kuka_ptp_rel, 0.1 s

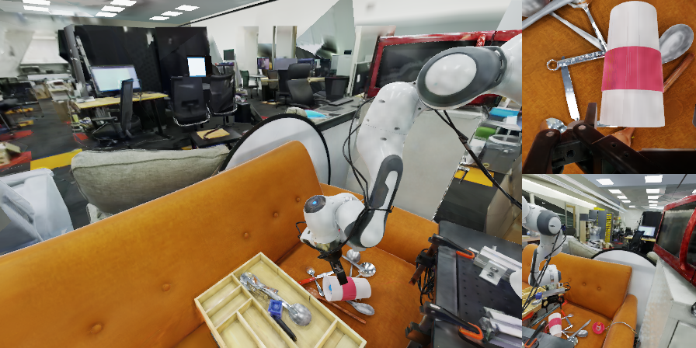R joints -13 61 15 -113 -52 146 2, 433 27 200, -26 -21 -94, -68 73 3, 87. Camera 335 585 903, 54 -68 -49, -79 -61 -3

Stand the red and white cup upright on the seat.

PTP_REL {A1 0.00, A2 -0.07, A3 -0.08, A4 -0.33, A5 -0.03, A6 0.11, A7 0.34}
GRIP(87.0)
